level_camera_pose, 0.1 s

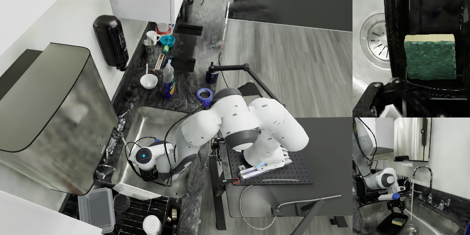R -158 1152 435, -6 97 23, 32 24 -92, 77. Camera 1081, 0 83 56, 100 0 0
R461788359494597523532524408077

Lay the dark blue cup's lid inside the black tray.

R465776363494598520532521408078
